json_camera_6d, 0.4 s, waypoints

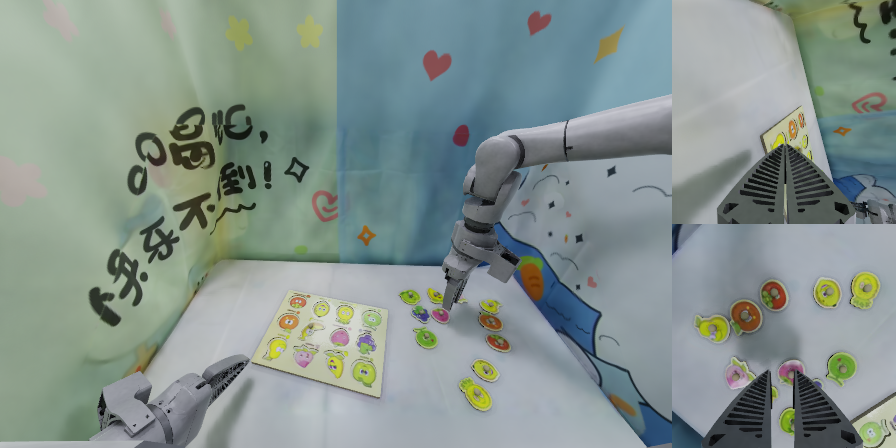R 308 208 658, 1 85 53, -74 36 -56, 32. L -195 284 510, 34 -1 94, 35 -93 -14, 0. Base. Camera 584, 0 -84 -54
{"right": {"position": [0.308, 0.208, 0.658], "rotation": [0.669, 0.391, -0.632, -0.743, 0.359, -0.565], "gripper": 0.032}, "left": {"position": [-0.195, 0.284, 0.510], "rotation": [-0.875, -0.375, 0.307, 0.348, -0.927, -0.139], "gripper": 0.000}, "base": [0.000, 0.000, 0.000]}

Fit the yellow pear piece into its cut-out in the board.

{"right": {"position": [0.438, 0.199, 0.683], "rotation": [0.649, 0.413, -0.640, -0.761, 0.355, -0.543], "gripper": 0.034}, "left": {"position": [-0.195, 0.284, 0.510], "rotation": [-0.875, -0.375, 0.307, 0.349, -0.927, -0.137], "gripper": 0.000}, "base": [0.000, 0.000, 0.000]}
